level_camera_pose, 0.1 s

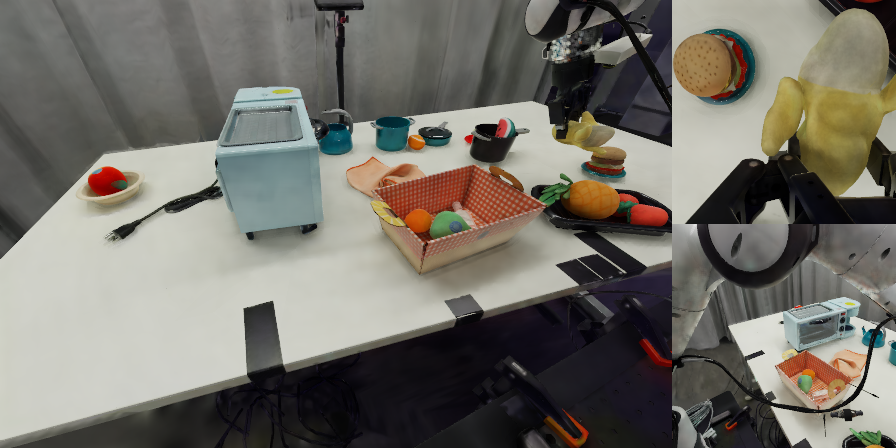R 565 267 671, 26 95 -19, -82 12 -56, 49. Camera 393, -2 63 78, 100 4 0
R641567418526595481418512444049

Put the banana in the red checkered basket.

R632562410527595481418512445009
